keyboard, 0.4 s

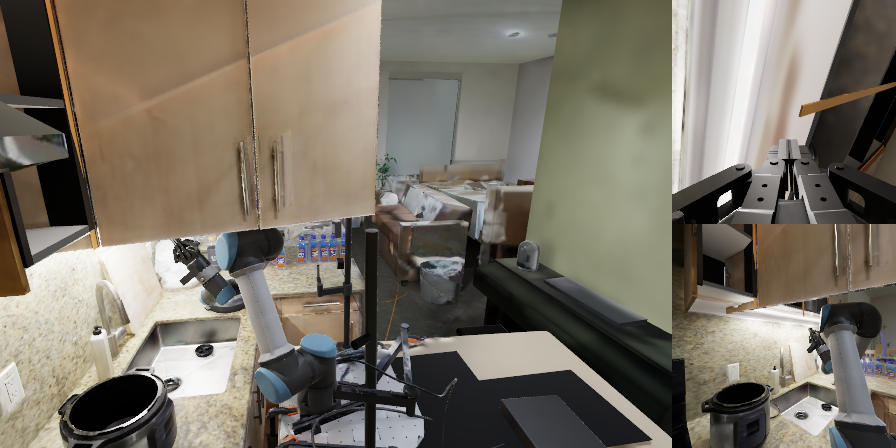R -593 411 1235, -63 -77 10, 76 -64 -14, 1. Camera 1042, 0 28 96, 100 0 0

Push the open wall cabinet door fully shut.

> d44 f47 s88 i1 e5 j3 x1
